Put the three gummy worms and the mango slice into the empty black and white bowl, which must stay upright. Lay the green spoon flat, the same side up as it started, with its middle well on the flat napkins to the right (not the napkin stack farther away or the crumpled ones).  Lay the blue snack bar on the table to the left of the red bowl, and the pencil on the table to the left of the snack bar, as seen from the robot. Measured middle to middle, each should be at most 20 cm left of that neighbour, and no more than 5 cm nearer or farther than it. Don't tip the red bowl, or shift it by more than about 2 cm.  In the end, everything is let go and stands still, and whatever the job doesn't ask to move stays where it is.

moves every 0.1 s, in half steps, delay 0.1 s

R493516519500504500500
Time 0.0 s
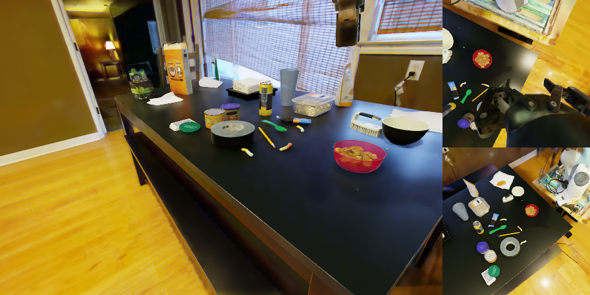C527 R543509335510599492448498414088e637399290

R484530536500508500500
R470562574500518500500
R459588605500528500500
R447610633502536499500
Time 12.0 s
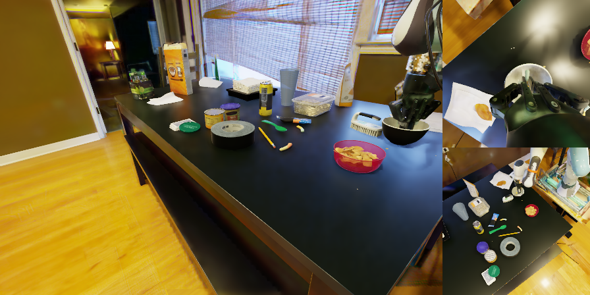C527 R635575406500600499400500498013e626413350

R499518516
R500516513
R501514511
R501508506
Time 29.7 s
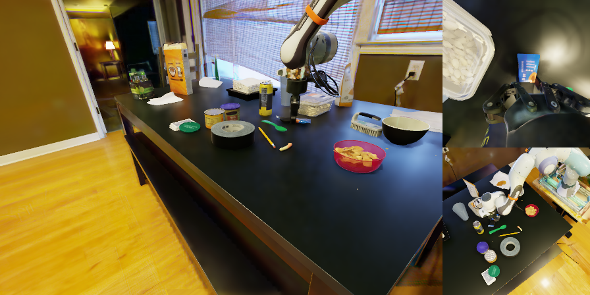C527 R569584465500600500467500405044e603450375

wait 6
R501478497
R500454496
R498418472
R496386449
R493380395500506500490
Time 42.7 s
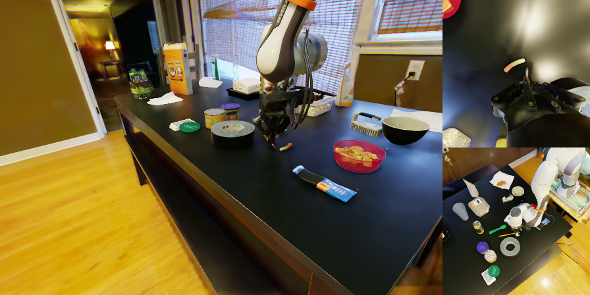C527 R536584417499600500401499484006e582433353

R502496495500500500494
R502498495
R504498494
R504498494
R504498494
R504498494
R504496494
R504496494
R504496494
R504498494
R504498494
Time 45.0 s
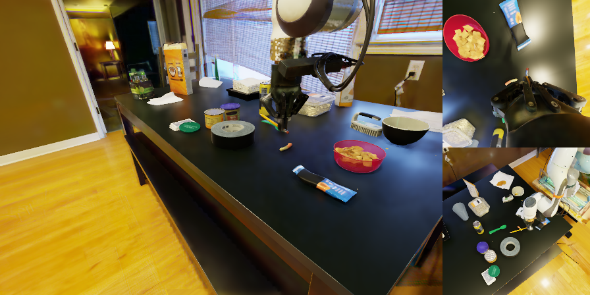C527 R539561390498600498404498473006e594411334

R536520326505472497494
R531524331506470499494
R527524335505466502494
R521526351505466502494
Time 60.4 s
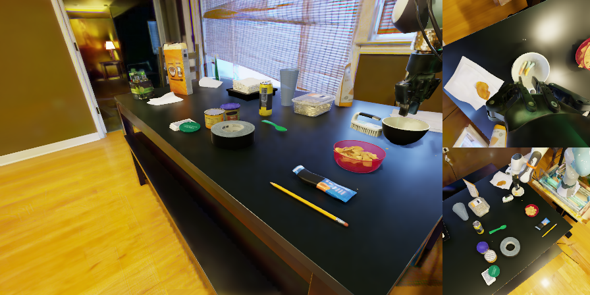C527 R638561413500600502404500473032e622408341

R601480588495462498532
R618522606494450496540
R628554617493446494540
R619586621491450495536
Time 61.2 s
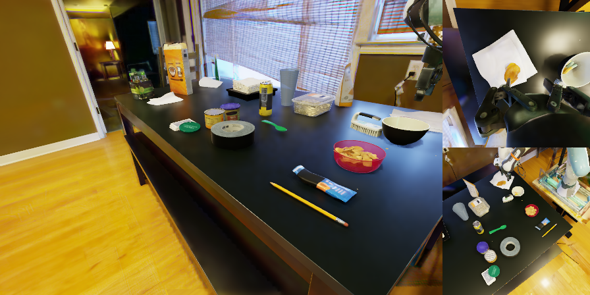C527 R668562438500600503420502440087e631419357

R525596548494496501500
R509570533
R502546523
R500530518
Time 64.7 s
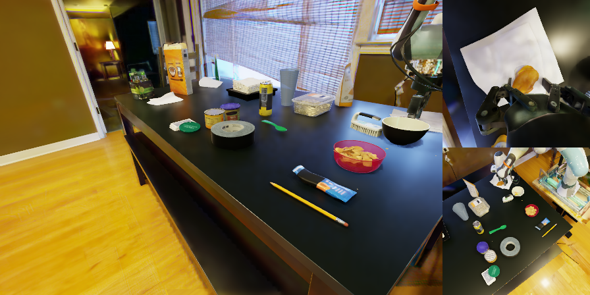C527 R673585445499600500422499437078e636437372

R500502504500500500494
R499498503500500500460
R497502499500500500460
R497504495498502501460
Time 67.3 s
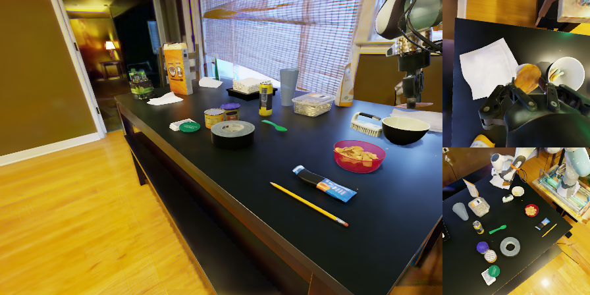C527 R655562428519595475425498434065e617421359

R413444366477490473490
R430470385487488482490
R458494416495490489490
R479508441499494494490
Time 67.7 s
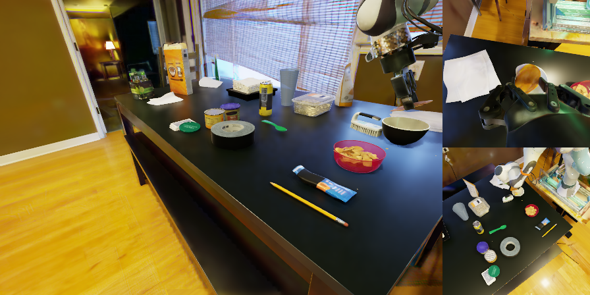C527 R639558410533587464428498431065e609416351

R492510468
R498510486506498499490
R500502496506498499490
R500496500506498499490
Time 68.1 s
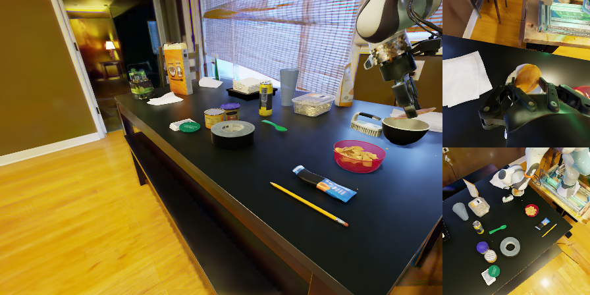C527 R637561404534586462429497430065e608415350

R499492503505498497490
R497488504506498499490
R497488504506498499490
R499488503506498499490
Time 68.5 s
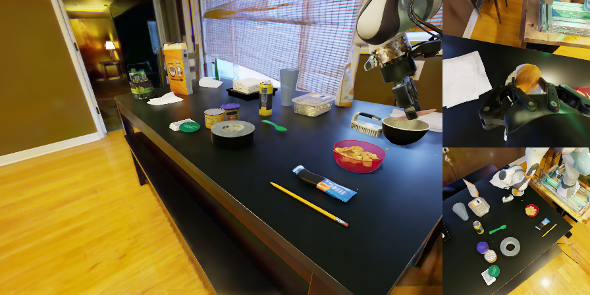C527 R638562404534586463429498429065e608416350

R498488501
R498488496
R496488495
R496490497
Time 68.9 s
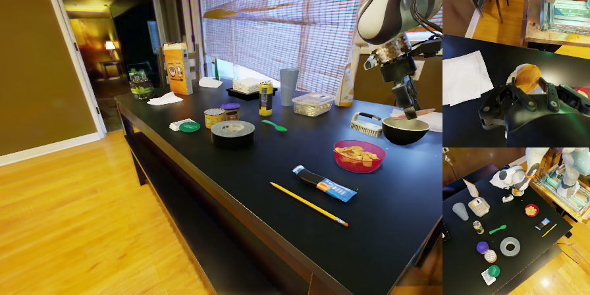C527 R638562405535587465430500429065e608415349

R498492496
hold
hold
hold
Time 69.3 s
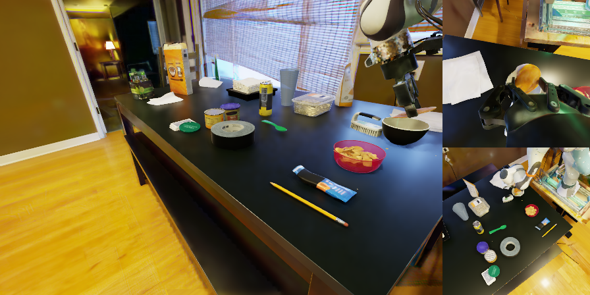C527 R637560404535587465430500429065e609414348

R501504502
R502504504
R502502504
R502502504
R502502504
R502502504
R502502504
R502516504
R503530505498500496490
R503540505
R501546506
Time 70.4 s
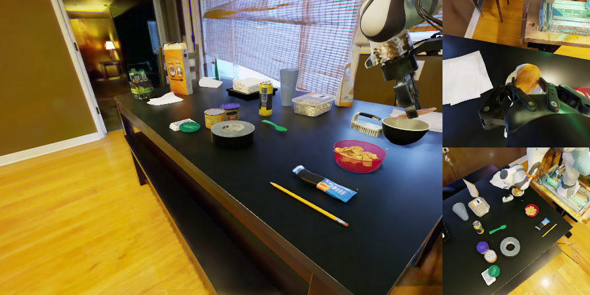C527 R638562404535587465430500429065e609414348

R499540507
R497534508
R495524509
R495518509
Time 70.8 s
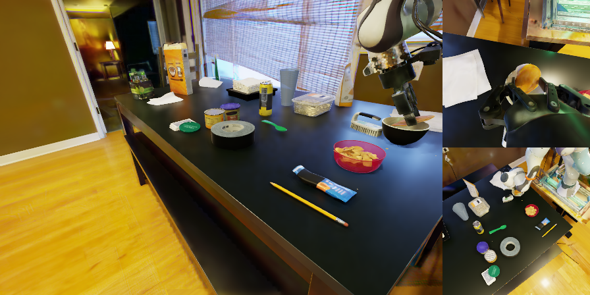C527 R638567403537586465431501428065e606417351

R495512509
R494510507
R494508507
R492508506
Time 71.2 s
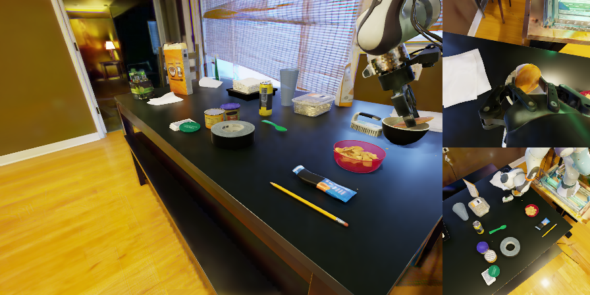C527 R638568404538586465431501428065e606418352

R494508505
R495506504
R498504501
hold
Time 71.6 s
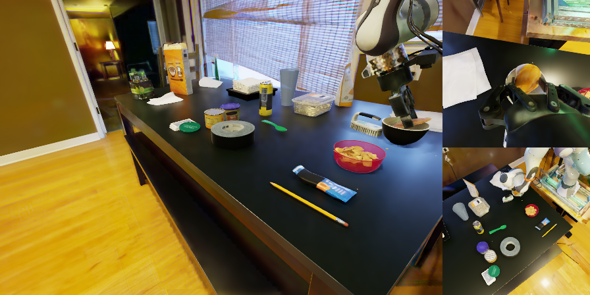C527 R638568405536586465429501429065e606419353

hold
hold
hold
hold
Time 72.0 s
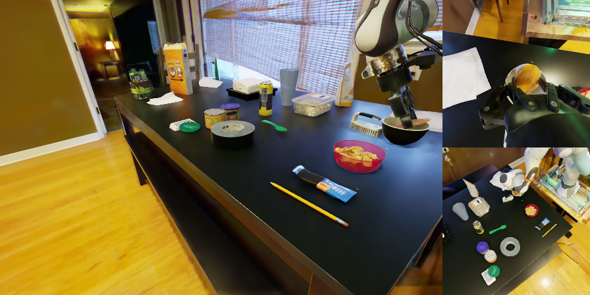C527 R638569405536586465429501429065e606419354

hold
hold
hold
hold
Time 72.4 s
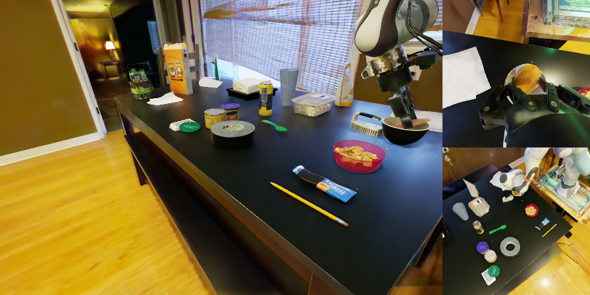C527 R637569405536586465430500429065e606419354

R500496500500500500514
R500494500500500500513
R498474501500500500513
R496454502500498500507
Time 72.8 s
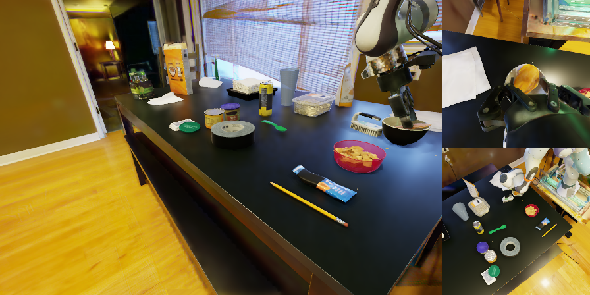C527 R637569405536586465430500429075e606419353

R469448514500492500500
R443444529500486500500
R402458550504486505500
R370474567508488507500
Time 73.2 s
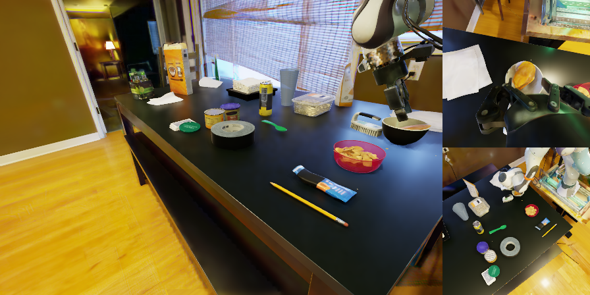C527 R633564408535587467432499427078e606417351

R350494577515504513500
R342506583518520516500
R344518586523536520489
R345528593527546520489
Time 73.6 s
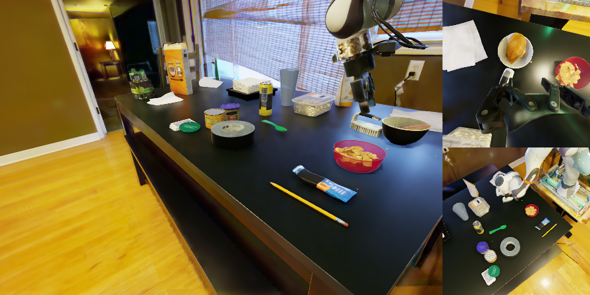C527 R610561419526593474431499428077e603418351

R345536597532554520484
R346540601535560519493
R346542601534558517494
R346542601535554513500
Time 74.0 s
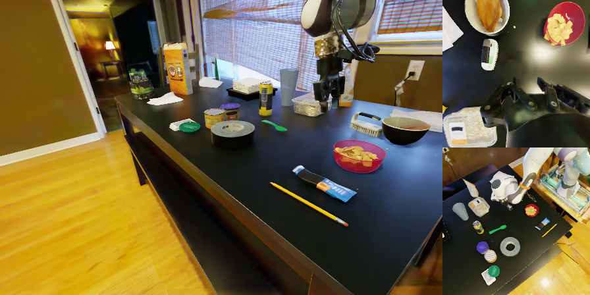C527 R585563432508598484415498447060e599422354

R345544599528540509500
R345546597522530505500
R359550590514514502500
R374554585511506499500
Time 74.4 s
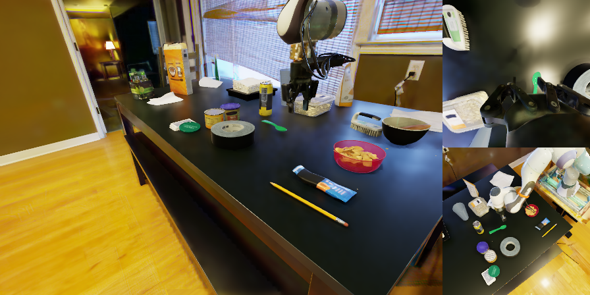C527 R562567445499600496407498463060e592430357

R409558569505500497500
R434560553
R463548535
R480534523
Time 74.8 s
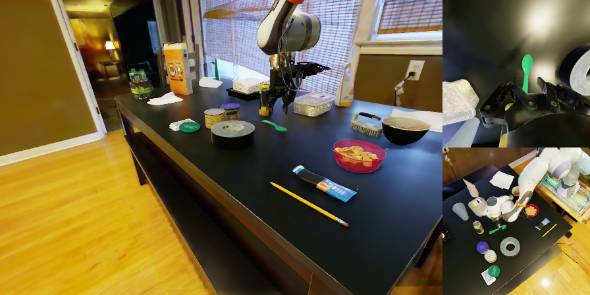C527 R549573454498600500407498463060e586441362

R490520511
R494510507
R497508504
R499508503
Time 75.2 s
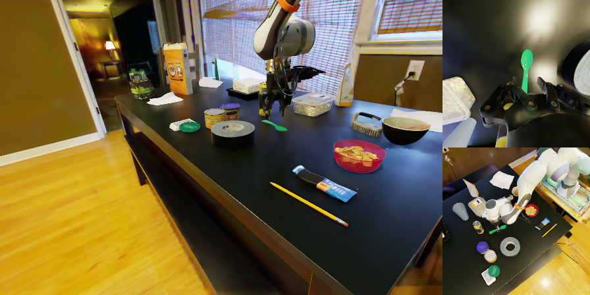C527 R547575456498600500407499462060e585445363

R501508502
R503508501
R503506501
R503502501
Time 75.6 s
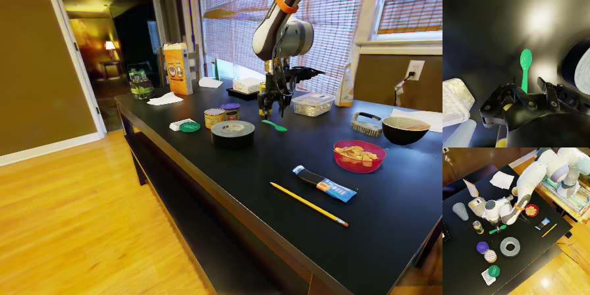C527 R546576456499600499407499464060e585446364

R503498501
R504496500
R504496500
R504498498
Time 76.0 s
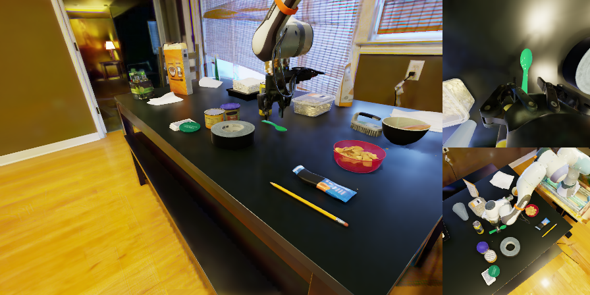C527 R546576456499600499407499464060e584446364

hold
hold
hold
hold
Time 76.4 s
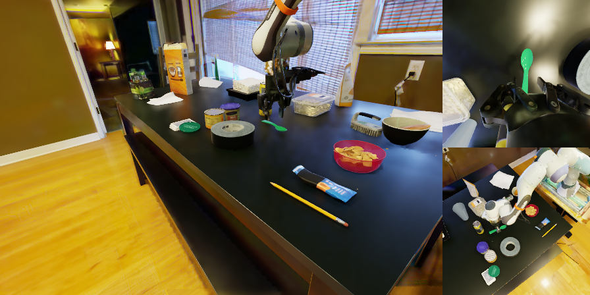C527 R546576456500600500407500464060e584446364

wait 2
R501514497
R498528496
R498538496
R496544497
R495538503
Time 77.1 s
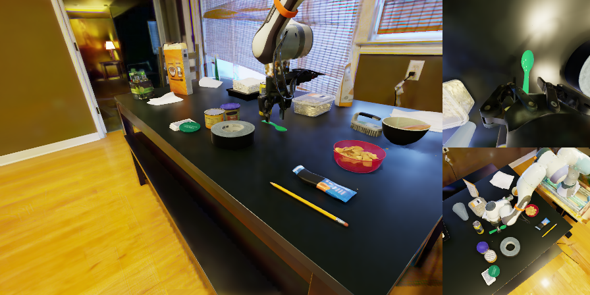C527 R547579455501600499407500464060e584447364

R491530509
R486520513504500505500
R485514516504500505500
R485510516504500505500
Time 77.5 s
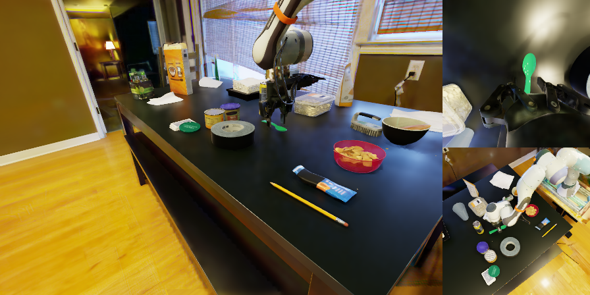C527 R548582454502600498407501464060e583449365

R485508516504502505500
R485508516504502505490
R487510515504500505490
R488510512504500505485
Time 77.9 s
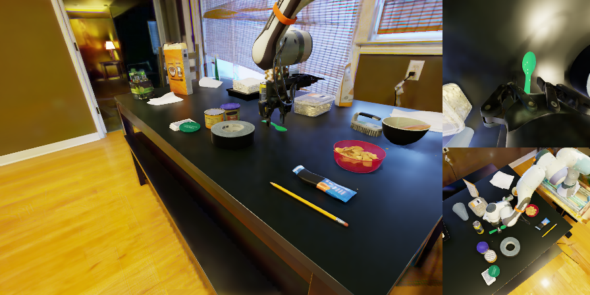C527 R547582455502600499407501464054e583450365

R491508509502500504493
R494504507502500504487
R498500505499502503492
R499498503499502503460
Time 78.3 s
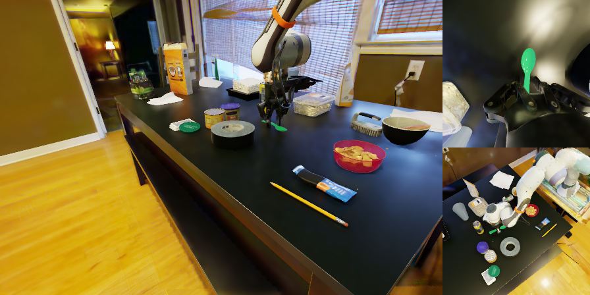C527 R546584456501600500407501464038e583451365

R498498501498500501465
R499498498498500501467
R498500496500500500477
R499500494498500501484
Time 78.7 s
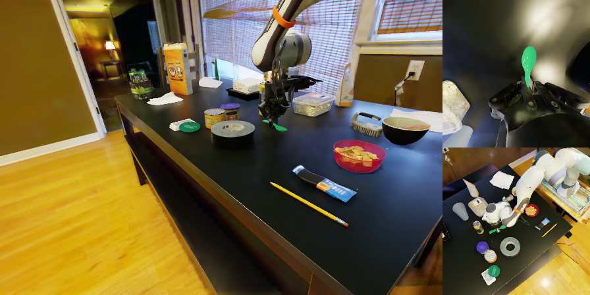C527 R546583457500600501407500464016e584452366

R500500496500500500484
R500500496500500500484
R500500496
R500500496
R500500496
R500500496
R500500496
R500500496
R503500496
R503500496
R504500498
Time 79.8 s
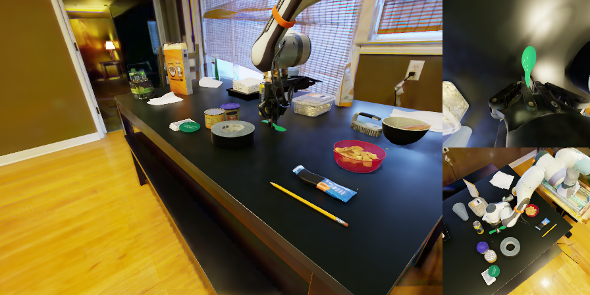C527 R546583456500600500407500464016e584451366

R504500498
R505476497
R505452497
R525408497499502498490
R544370495499506498490
R593360487497512499490
R635368477496518500490
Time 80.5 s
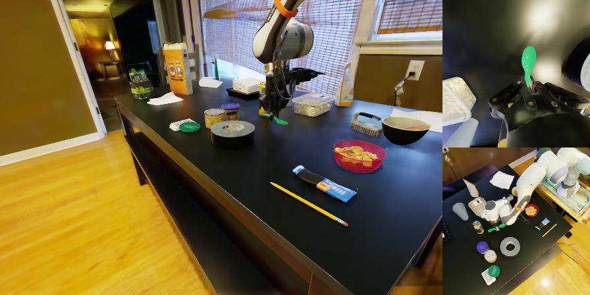C527 R548575458500600502406500466016e585445364

R672402466496522500490
R693432458494524501490
R699460458496524502490
R694478462499526503490
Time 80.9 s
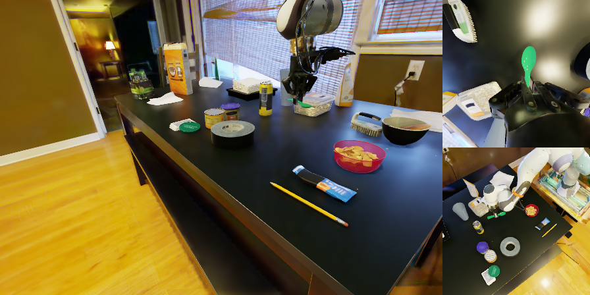C527 R573562457501600500403501477016e594432360

R688486467502526504490
R682488470502526504490
R680486475502526504490
R680484478502528504490
